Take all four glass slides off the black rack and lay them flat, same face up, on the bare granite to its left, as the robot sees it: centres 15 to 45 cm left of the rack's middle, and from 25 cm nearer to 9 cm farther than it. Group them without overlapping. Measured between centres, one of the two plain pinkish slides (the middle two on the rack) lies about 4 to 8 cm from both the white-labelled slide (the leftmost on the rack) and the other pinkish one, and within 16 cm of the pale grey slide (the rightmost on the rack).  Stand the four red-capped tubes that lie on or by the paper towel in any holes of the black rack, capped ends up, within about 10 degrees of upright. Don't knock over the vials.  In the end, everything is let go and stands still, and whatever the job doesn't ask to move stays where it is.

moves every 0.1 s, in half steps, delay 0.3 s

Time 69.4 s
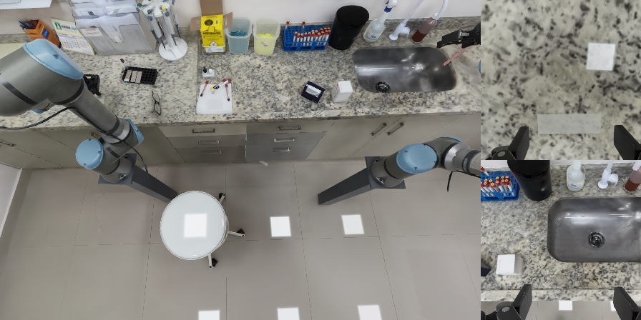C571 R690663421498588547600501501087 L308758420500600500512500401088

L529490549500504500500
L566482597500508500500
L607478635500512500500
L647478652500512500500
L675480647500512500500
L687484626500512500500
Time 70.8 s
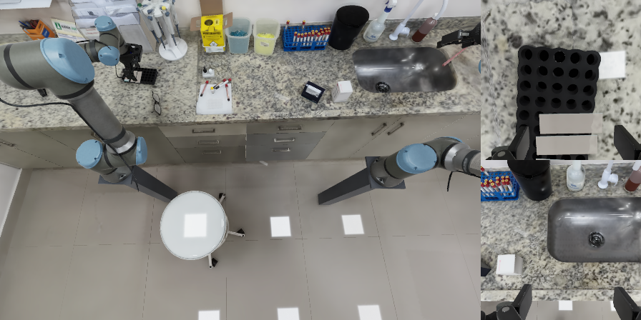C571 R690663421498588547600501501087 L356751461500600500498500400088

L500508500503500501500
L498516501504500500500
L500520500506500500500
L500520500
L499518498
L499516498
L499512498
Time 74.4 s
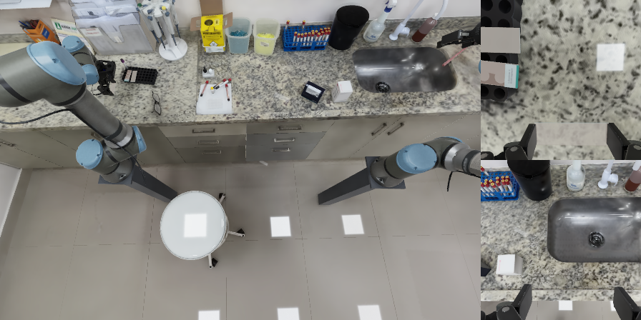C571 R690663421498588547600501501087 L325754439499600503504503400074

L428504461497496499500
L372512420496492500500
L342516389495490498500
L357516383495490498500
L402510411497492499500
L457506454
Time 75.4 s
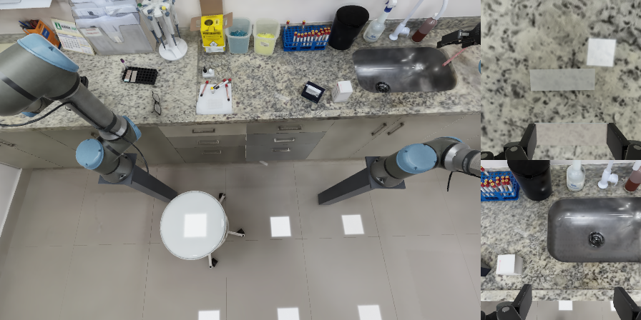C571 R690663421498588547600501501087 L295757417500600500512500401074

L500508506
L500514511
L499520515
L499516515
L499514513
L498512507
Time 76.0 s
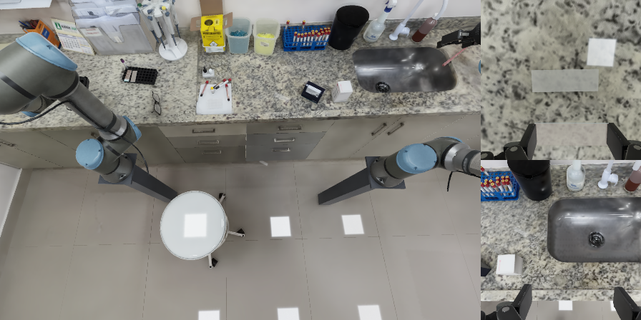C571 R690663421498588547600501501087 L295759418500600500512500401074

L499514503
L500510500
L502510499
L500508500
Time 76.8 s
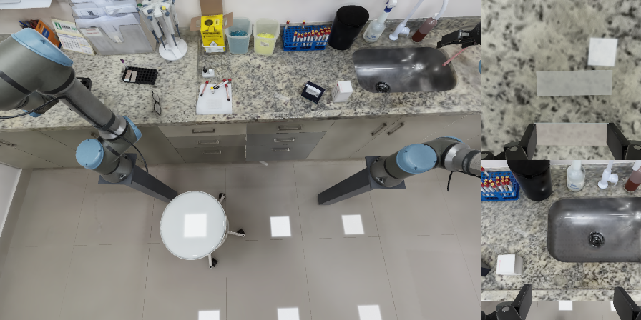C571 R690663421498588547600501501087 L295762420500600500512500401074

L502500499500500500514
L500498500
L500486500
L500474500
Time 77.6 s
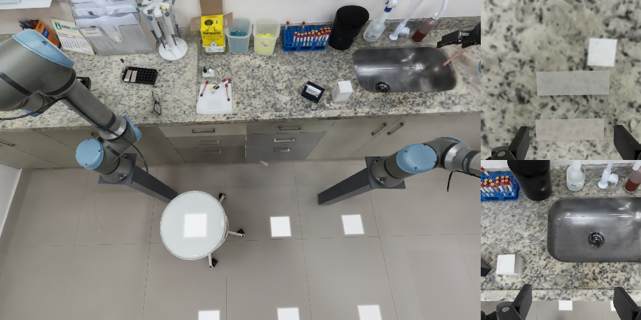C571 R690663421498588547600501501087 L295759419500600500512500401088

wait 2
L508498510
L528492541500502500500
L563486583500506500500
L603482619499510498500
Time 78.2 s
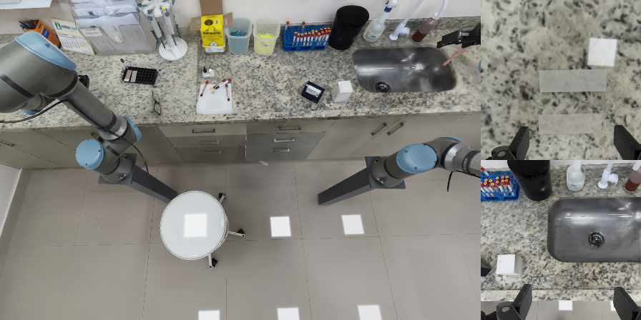C571 R690663421498588547600501501087 L295758420500600500512500401088

L641480635499512498500
L669478635500512500500
L685478622500510500500
L681480600500510500500
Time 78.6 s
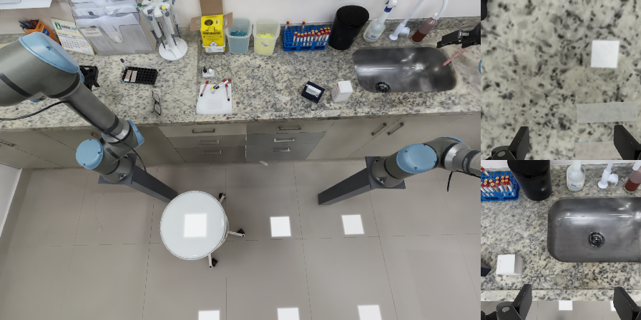C571 R690663421498588547600501501087 L311755438500600500507500400088

L656486574500508500500
L606492543
L549498518
L512500504
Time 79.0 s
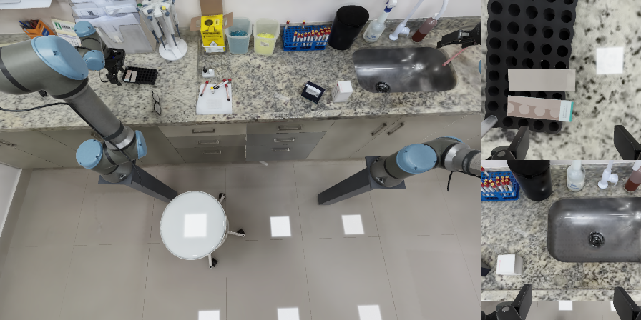C571 R690663421498588547600501501087 L343751457500600500500500400088

hold
hold
hold
hold
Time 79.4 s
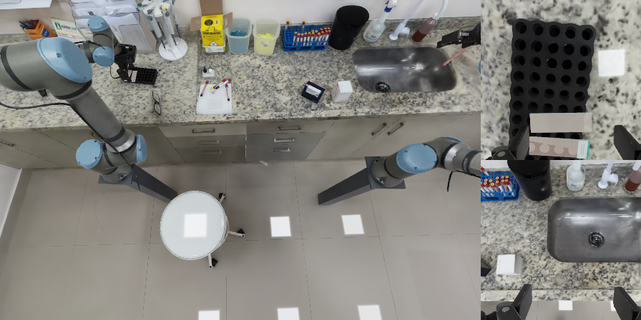C571 R690663421498588547600501501087 L349751460500600500500500400088

hold
L499508509
L499518515504500499500
L500524522506500500500
L501518515506500500500
L500516506
L500518500
L500518500
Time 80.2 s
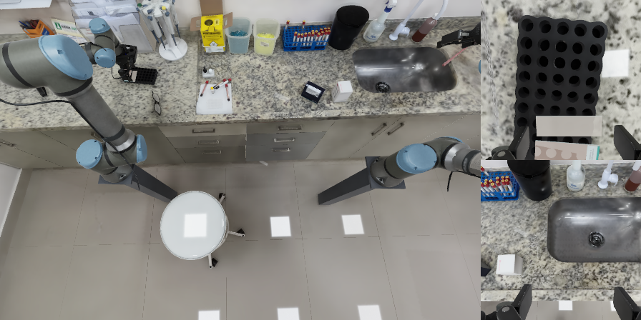C571 R690663421498588547600501501087 L349754463500600503500503400088

L500514500
L502508499
L501506497
L501504497500500500492
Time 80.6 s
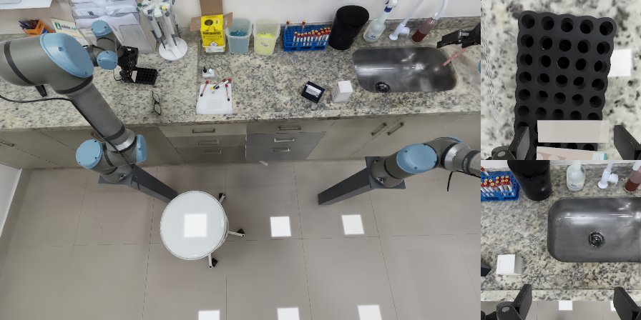C571 R690663421498588547600501501087 L349756463500600503500503400088

L499504498500500500492
L500502500500500500486
L500502500500500500493
L500500500500500500494
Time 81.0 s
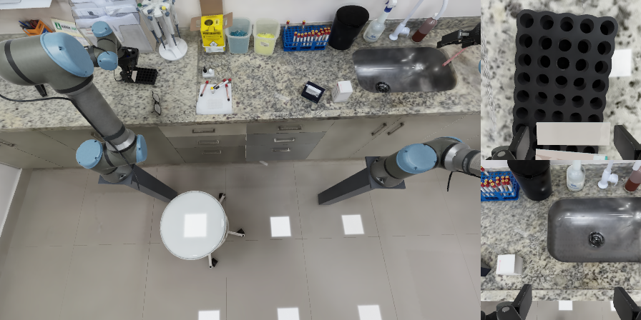C571 R690663421498588547600501501087 L349757463500600503500503400081

hold
L501492497
L501484497
L501474491
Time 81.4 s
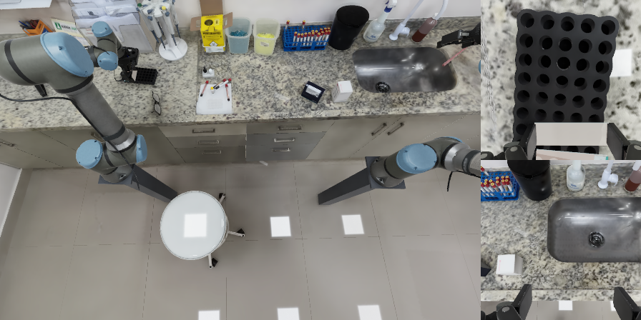C571 R690663421498588547600501501087 L349757463500600503500503400075

L499472487
L500470478
L500476478
L499484487
L499494496
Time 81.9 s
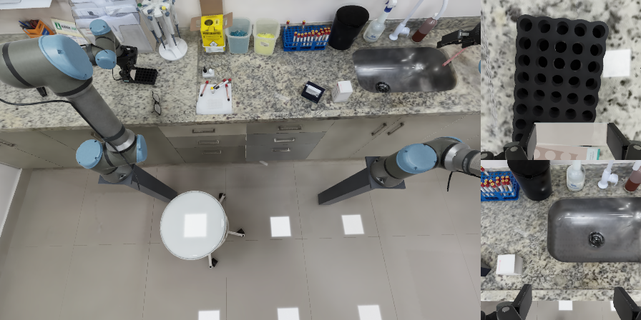C571 R690663421498588547600501501087 L349753461500600503500503400075

hold
hold
hold
L481500496
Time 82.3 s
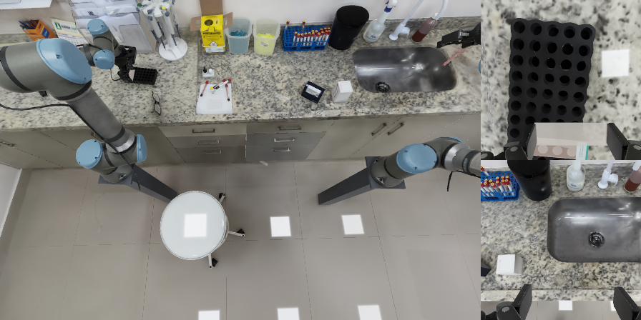C571 R690663421498588547600501501087 L349751459500600503500503400075

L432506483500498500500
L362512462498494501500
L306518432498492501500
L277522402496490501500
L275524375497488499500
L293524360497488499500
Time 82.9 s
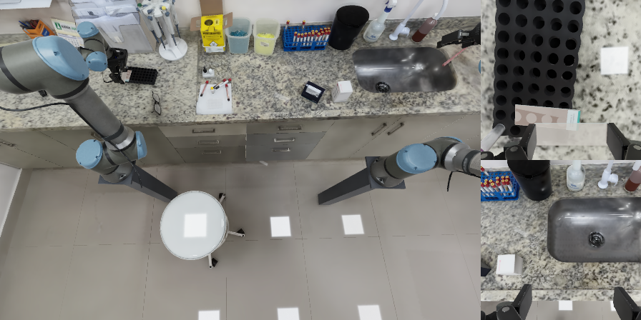C571 R690663421498588547600501501087 L329753453500600502503502400074

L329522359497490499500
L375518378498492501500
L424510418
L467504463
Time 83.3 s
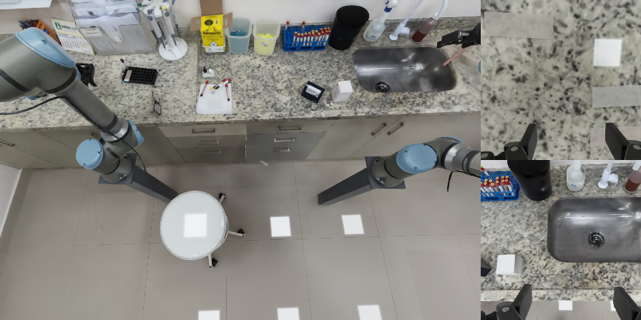C571 R690663421498588547600501501087 L291757429500600501509501400074

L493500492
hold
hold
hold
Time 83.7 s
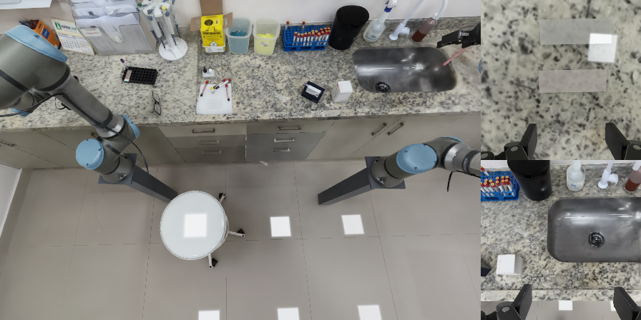C571 R690663421498588547600501501087 L282758419500600500512500401074

L509500512
L533498541499502498500
L569494581499506498500
L608492611499508498500
L639492625500508500500
L657492620500508500500
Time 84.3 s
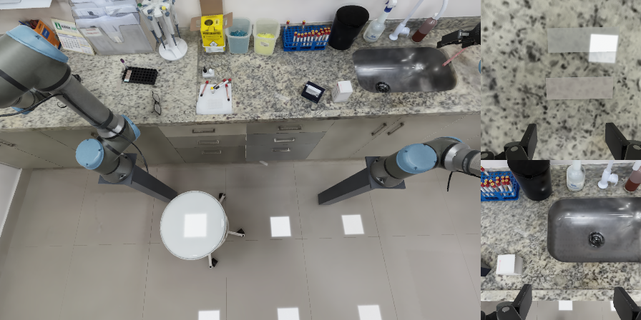C571 R690663421498588547600501501087 L287758425500600500510500401074

L657494605500508500500
L637494579500508500500
L594498550
L545500522
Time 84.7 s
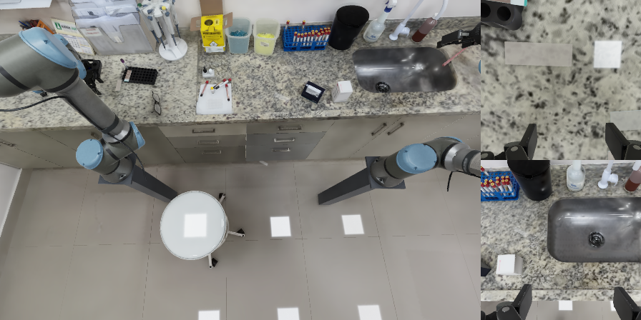C571 R690663421498588547600501501087 L313756447500600500505500400074

L510502505
hold
hold
hold
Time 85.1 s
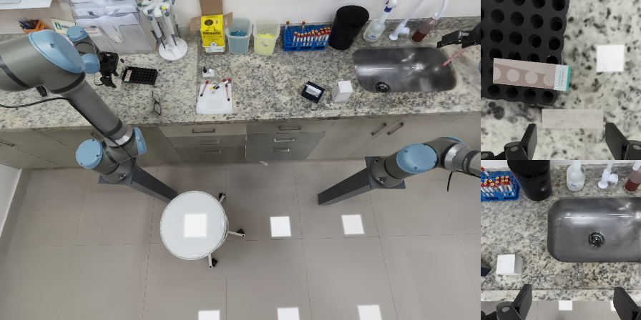C571 R690663421498588547600501501087 L325756453500600500503500400074

hold
L503512497498502501514
L507522495500504500514
L509528495500504500514
L505518496
L502516499
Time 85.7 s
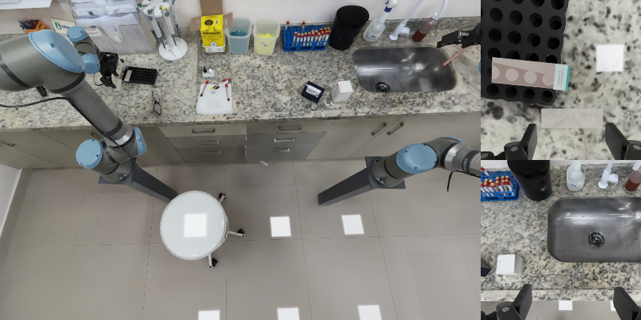C571 R690663421498588547600501501087 L325757452500600500502500400085

L502516499
L502518499
L502514499
L500508500
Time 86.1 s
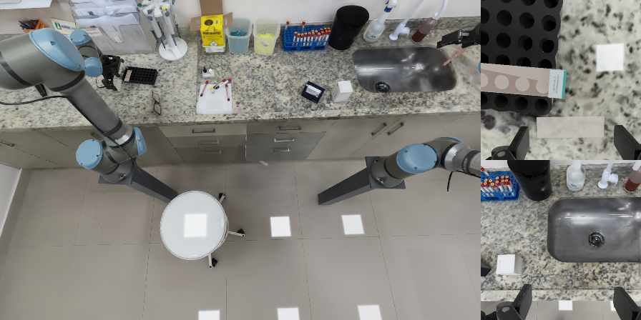C571 R690663421498588547600501501087 L326761452500600500501500400088

L500506500
L500504500500502500492
L500504500500502500492
L500502500500500500486
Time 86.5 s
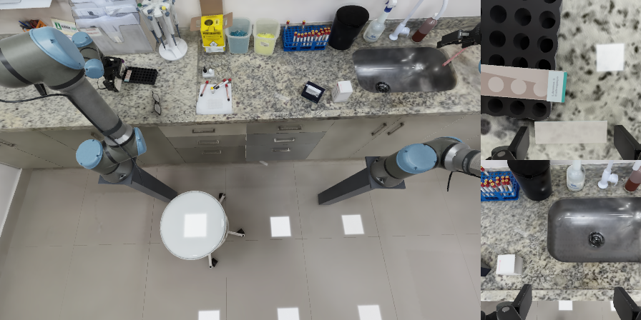C571 R690663421498588547600501501087 L326762452500600500501500400088

L502502499500500500493
L502500499500500500494
hold
L500492500
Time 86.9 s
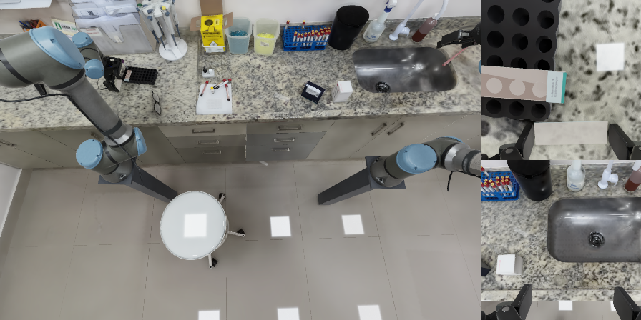C571 R690663421498588547600501501087 L326763452500600500501500400075

L500482500
L501474491
L501472487
L500472478
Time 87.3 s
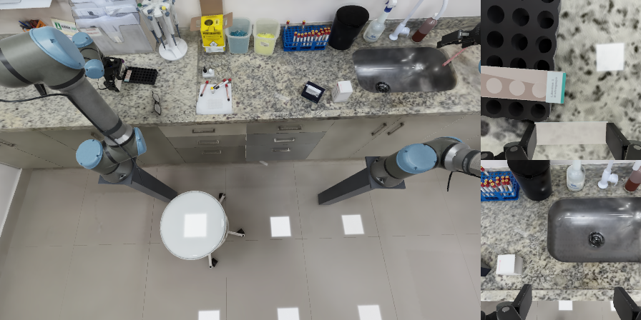C571 R690663421498588547600501501087 L326762452500600500500500400074

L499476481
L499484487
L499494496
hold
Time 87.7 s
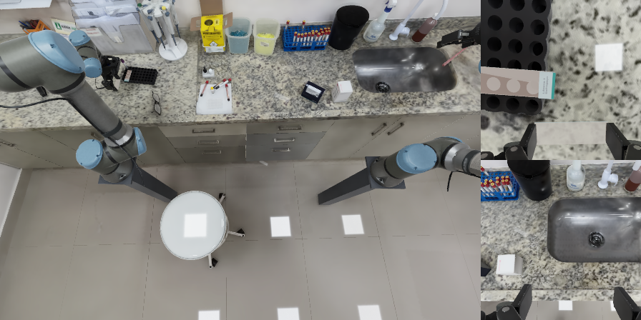C571 R690663421498588547600501501087 L326757449500600500500500400074

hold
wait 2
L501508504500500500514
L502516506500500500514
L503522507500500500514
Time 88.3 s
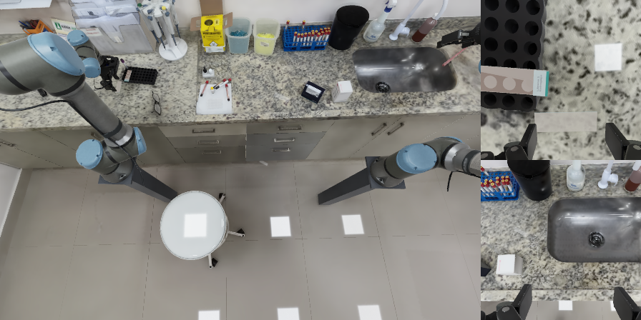C571 R690663421498588547600501501087 L326757448500600500500500400074

L502518506
L501518504
L500518500
L502514499
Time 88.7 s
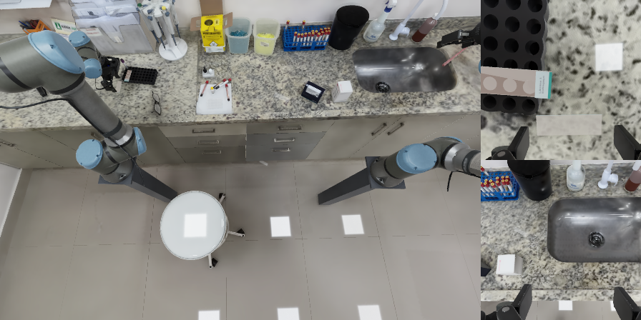C571 R690663421498588547600501501087 L326759449500600500500500400088

L502512499
L502510499
L502510499
L502506499
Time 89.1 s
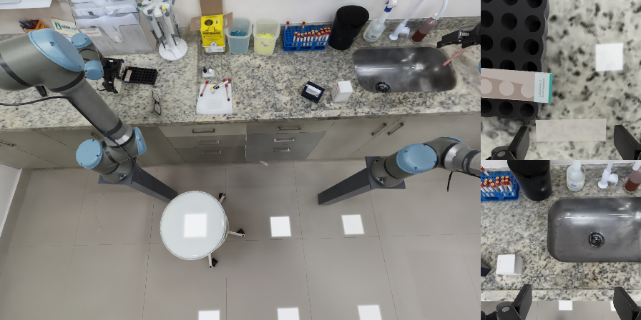C571 R690663421498588547600501501087 L326761449500600500500500400088

L500504500500500500492
L500504500500500500492
L500504500500500500486
L502502499500500500493
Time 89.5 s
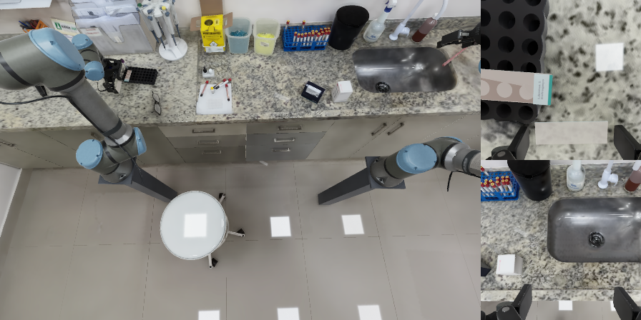C571 R690663421498588547600501501087 L326763449500600500500500400088

L500500500500500500494
L501498497
L502486499
L500476500
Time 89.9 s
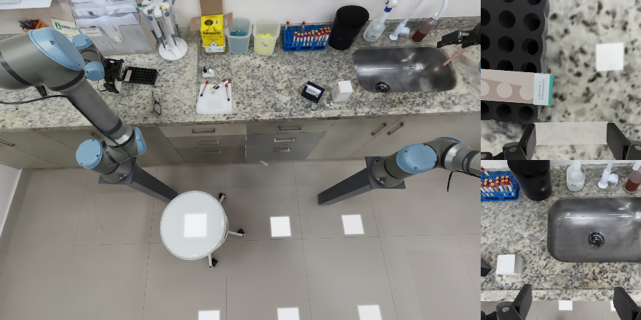C571 R690663421498588547600501501087 L326762449500600500500500400074

L500464500
L499472503
L499482503
L499494503
